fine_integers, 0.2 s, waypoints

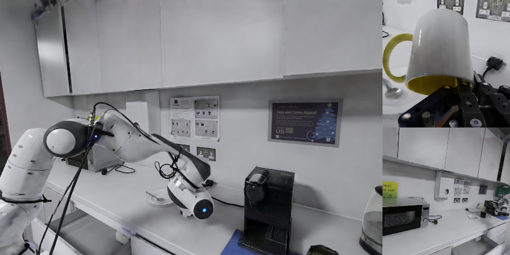R 636 -240 141, 72 67 -17, 68 -73 1, 10. Camera -100 -776 551, 80 58 -13, 58 -81 -2
63603,-23959,14143,-19532,-7838,-16495,955

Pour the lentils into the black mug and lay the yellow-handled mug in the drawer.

64056,-24995,14137,-18934,-7261,-17071,20
